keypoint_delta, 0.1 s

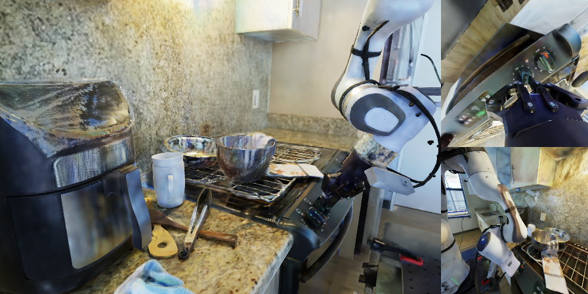R 298 340 689, -42 87 27, -89 -33 -31, 20. Camera 335, 0 25 97, 100 0 0

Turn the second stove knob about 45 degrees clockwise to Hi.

R499502502525510502477490497
